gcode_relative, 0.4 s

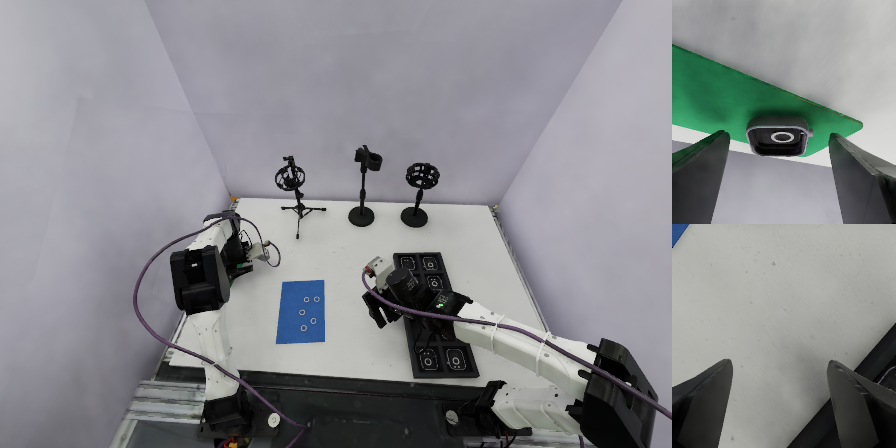R 249 -61 119, 53 44 -72, 64 -77 0, 63. L 420 441 25, -4 11 -99, -93 -36 0, 68. Camera -77 43 832, 66 2 -75, 0 -100 -3

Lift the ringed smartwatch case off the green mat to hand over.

T1 G91 G1 X0.0 Y0.0 Z0.0 A0.0 B0.0 C0.0 S64.0
T2 G91 G1 X0.1 Y0.1 Z0.3 A0.2 B0.1 C0.1 S68.1
